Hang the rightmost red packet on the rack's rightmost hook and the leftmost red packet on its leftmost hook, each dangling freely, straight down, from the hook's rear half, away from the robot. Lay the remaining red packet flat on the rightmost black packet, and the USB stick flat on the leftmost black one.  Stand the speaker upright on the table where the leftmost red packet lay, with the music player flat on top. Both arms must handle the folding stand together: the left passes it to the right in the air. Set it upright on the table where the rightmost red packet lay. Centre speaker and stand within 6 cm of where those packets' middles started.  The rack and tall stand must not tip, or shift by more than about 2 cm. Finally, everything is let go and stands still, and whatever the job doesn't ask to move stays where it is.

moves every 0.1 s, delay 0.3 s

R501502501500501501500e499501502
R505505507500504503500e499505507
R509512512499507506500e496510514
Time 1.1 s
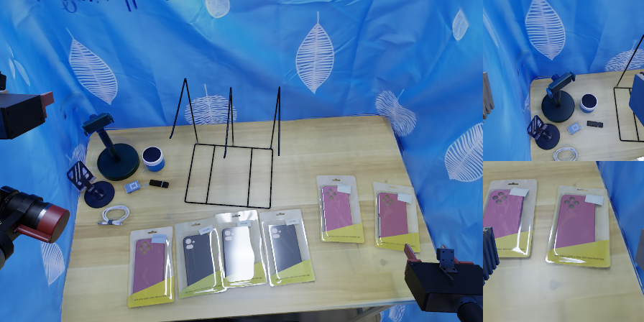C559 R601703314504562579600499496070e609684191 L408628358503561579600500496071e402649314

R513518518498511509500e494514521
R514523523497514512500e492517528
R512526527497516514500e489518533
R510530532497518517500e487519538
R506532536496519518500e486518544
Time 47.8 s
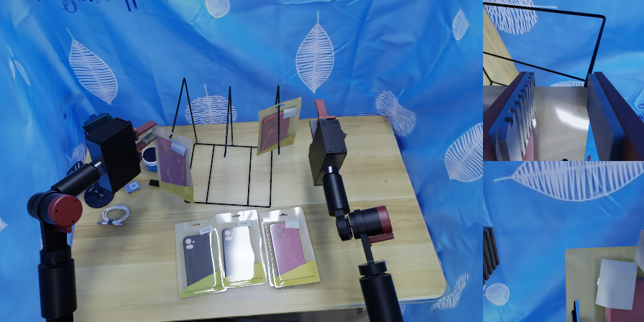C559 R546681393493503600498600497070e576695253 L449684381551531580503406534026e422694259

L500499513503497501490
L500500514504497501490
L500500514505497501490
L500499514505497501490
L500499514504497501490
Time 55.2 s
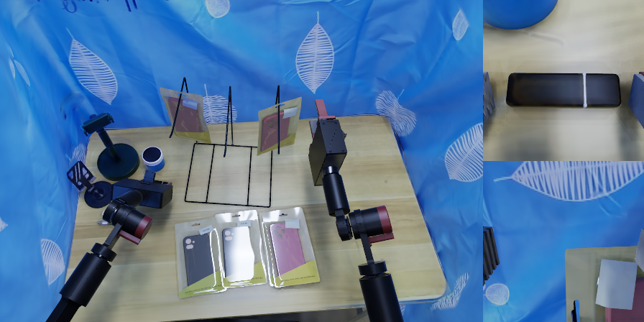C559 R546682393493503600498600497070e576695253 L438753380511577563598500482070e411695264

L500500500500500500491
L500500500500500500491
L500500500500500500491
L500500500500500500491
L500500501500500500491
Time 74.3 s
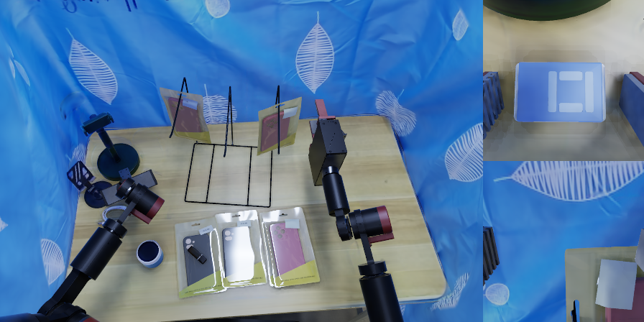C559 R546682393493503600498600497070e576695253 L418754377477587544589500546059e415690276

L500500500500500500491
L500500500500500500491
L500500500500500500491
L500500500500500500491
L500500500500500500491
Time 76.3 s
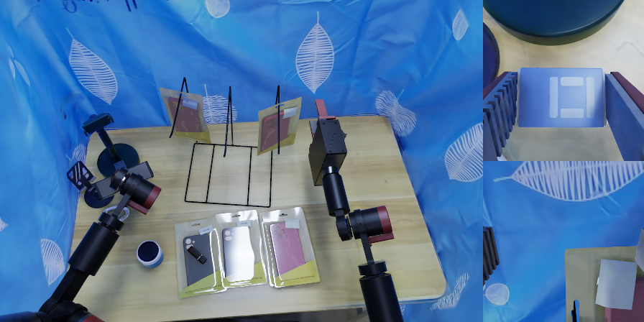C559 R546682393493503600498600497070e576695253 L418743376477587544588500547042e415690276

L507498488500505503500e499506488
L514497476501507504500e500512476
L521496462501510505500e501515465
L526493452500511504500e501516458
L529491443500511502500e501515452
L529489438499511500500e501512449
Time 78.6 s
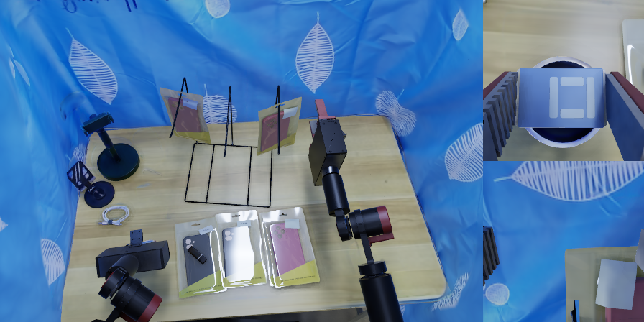C559 R546682393493503600498600497070e576695253 L439735324493586550599500514042e413699232

L500503500500499500516
L500501500500499500516
L500500500500500500509
hold
hold
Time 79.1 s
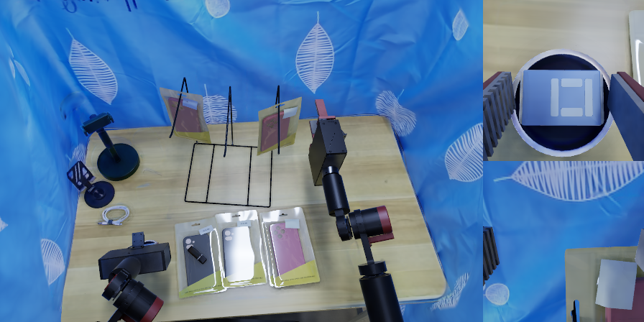C559 R546682393493503600498600497070e576695253 L439738324493587550599500514052e412699231

hold
L500494500500500500513
L500488500500500500513
L500486501500500500506
L500486500
L500486500
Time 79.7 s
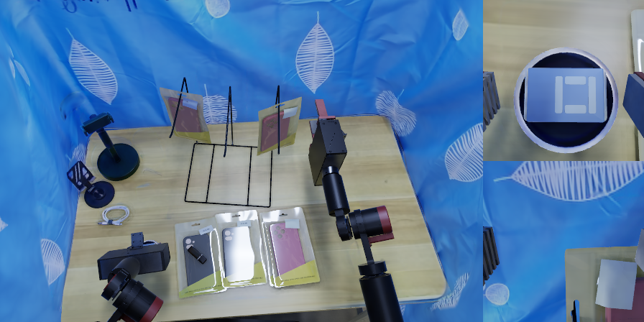C559 R546682393493503600498600497070e576695253 L439737324492587549599500515067e412699231

L500487500
L500487500
L500486501
L501486501
L500486500
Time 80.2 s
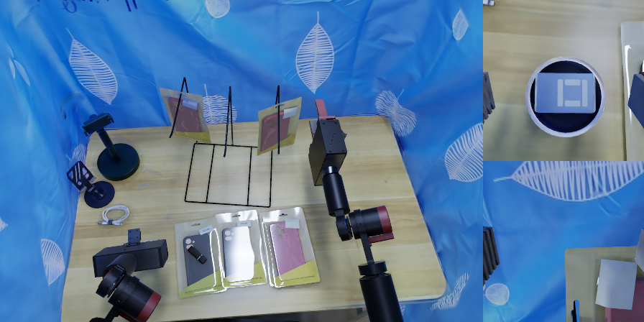C559 R546682393493503600498600497070e576695253 L439729323492587549599500515070e416699234

L500486500
L500487500
L500493500
L500498500
hold
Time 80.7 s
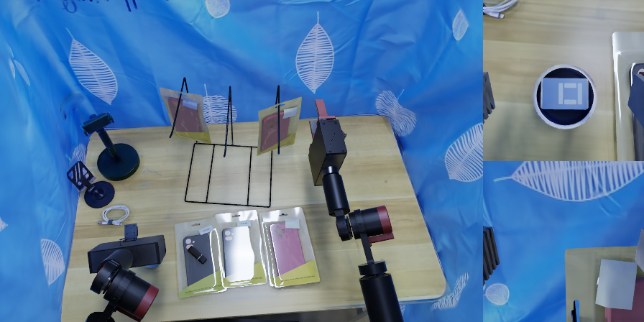C559 R546682393493503600498600497070e576695253 L439722324492587549599500515070e418698237

hold
L500501502e501500502
L500503506500498501500e501500506
L500505510500495503500e500500512
L499507515501493504500e500500517
L497509520502491504500e499499520
L495511524502489505500e499498524
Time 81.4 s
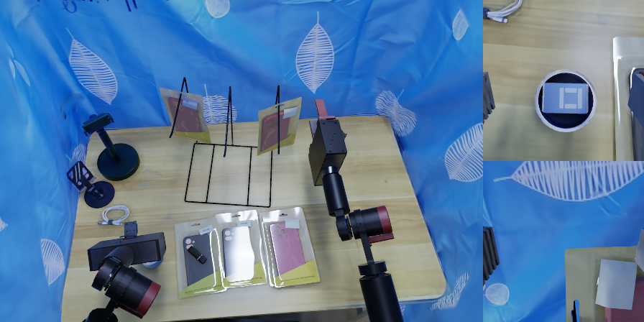C559 R546682393493503600498600497070e576695253 L439722325490587549599502517070e419698239

L491512528502487506500e500497529
L488512530504485506500e500495531
L485511531505484506500e499494531
L480510532505483506500e499492534
L475508533506482507500e499490535
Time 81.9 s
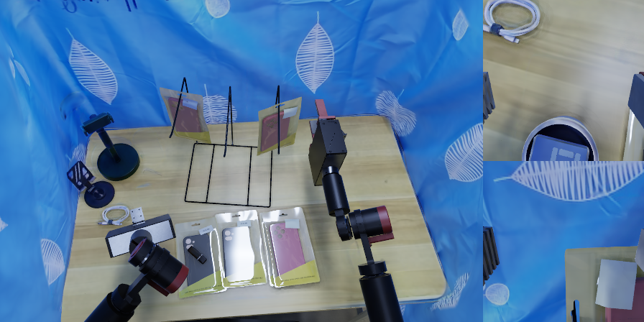C559 R546682393493503600498600497070e576695253 L436728337472583548592509538070e420697252

L472506532507481507500e500488535
L470505530508481507500e500486534
L468502527508482507500e499486532
L467499524509483506500e499485529
L466497521509483506500e499484528
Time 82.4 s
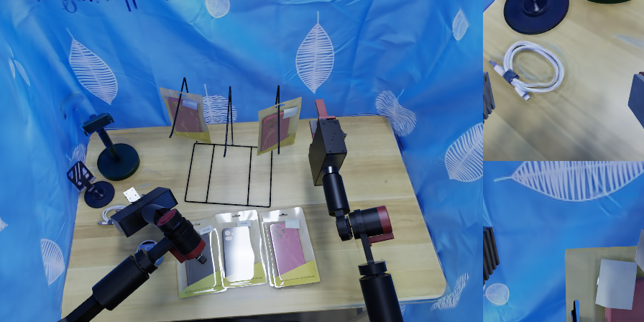C559 R546682393493503600498600497070e576695253 L424734354446573543572513568070e420692269

L468496517508485505500e500484525
L472495514508487504500e500486521
L475495511507488504500e500486519
L480494508505491503500e500488516
L485495506504494502500e500492511
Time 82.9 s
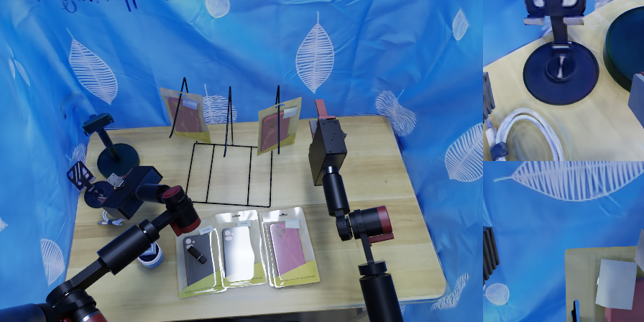C559 R546682393493503600498600497070e576695253 L408733365428560534546506589070e420685283

L491497504503496502500e500495506
L497499501e501497503
hold
hold
hold
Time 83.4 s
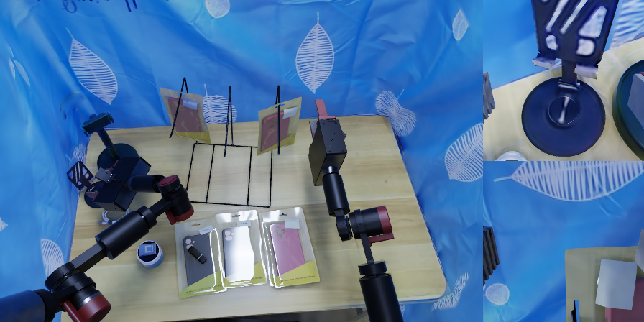C559 R546682393493503600498600497070e576695253 L399732368421554528534500594070e420680290

hold
L495503503
L491506505
L489507505
L489507505
L490506505
L490506504
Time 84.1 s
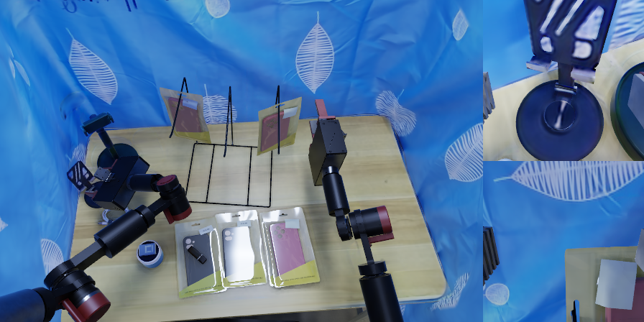C559 R546682393493503600498600497070e576695253 L398733370421554529534500594070e420679290

L490507504
L489508503
L489507504
L488508504
L490507504
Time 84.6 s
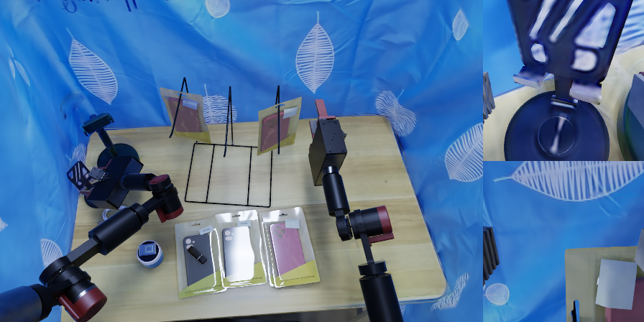C559 R546682393493503600498600497070e576695253 L392737372421554529534500594070e417679292

L495503502500500499460
L498500500500500499460
L500500500500500500460
L500500500500500500460
L500500500500500500460
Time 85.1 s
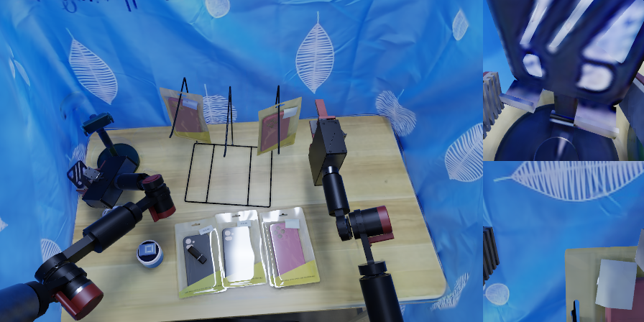C559 R546682393493503600498600497070e576695253 L388740374422555529534500594058e415678293

L500500500500500500460
L500494499
L499488498499500501490
L499490498
L503491499
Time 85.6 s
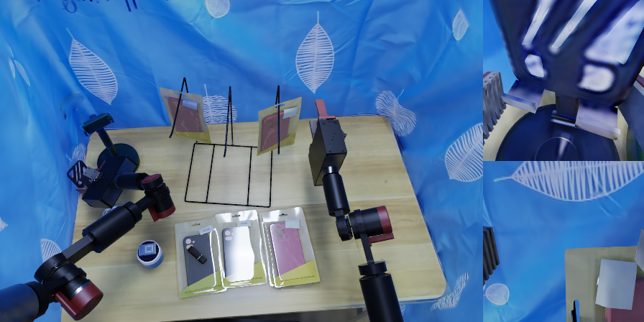C559 R546682393493503600498600497070e576695253 L388740374422555529534500594058e415678293

L505489500
L506487501
L506487501
L507487501
L507488501
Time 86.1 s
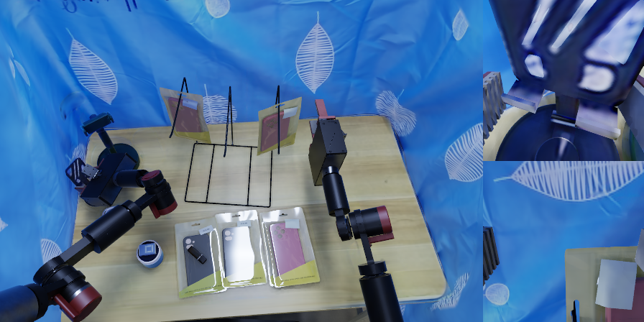C559 R546682393493503600498600497070e576695253 L389734373421555528534501594058e415679292

L506487501
L505487501501501500490
L505487501
L505487500
L505487500
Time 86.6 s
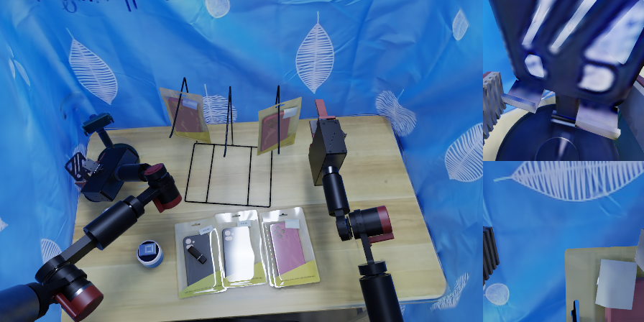C559 R546682393493503600498600497070e576695253 L393727374421555529534500594058e416678293

L505487501
L503493501
L501498500
hold
hold
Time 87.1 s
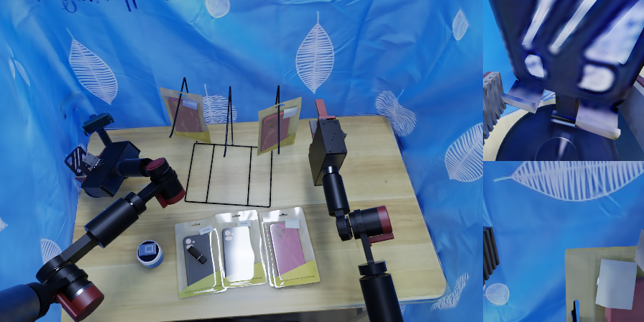C559 R546682393493503600498600497070e576695253 L394721374421554529534500594058e416678293

L505497499499501500490e502501499
L520488495498505500490e506503495
L537478489497509500490e511507490
L549471480496511500490e516509486
L553468472495513499490e518509483
L551469464494513497490e518509481
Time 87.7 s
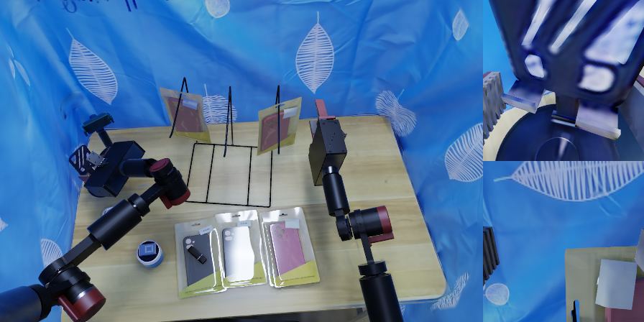C559 R546682393493503600498600497070e576695253 L400717372423555532539502592058e418679291

L546471459494512495490e519508482
L537476461494510494490e517506483
L524484468494508495490e513504487
L514490479496505497490e508502492
L505497492e503501497
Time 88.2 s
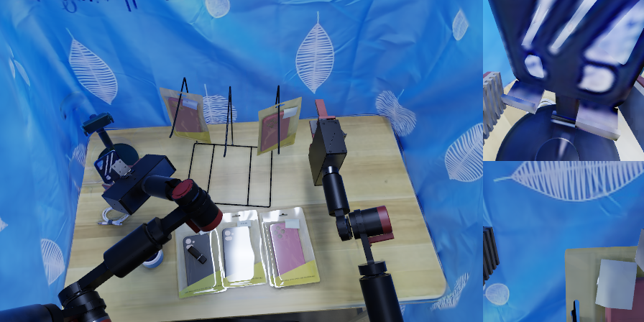C559 R546682393493503600498600497070e576695253 L426700354434562542560509580058e426683283

hold
hold
hold
hold
L502501502500502500490e500500500
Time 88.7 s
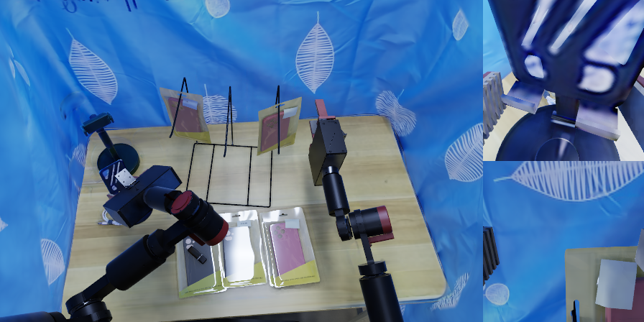C559 R546682393493503600498600497070e576695253 L431697347439566543565510576058e429685279

L508505507499507500490e499501499
L516510515497513500490e497502499
L524515521495519500490e496502500
L533519524494525500490e494503499
L543524524494530500490e492504498
L552527522493534499490e491504498
L559528517494536498490e491504498
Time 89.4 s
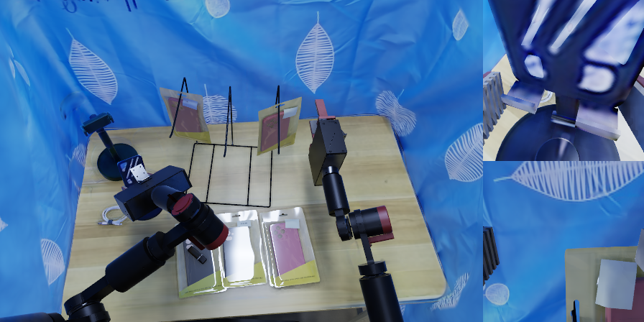C559 R546682393493503600498600497070e576695253 L440702354451569552581514557058e428685279

L566529510495538498490e489505498
L570529502496538497490e490504498
L574527494497539495490e489504497
L573523485499538494490e489504497
L571518477501536493490e489504497
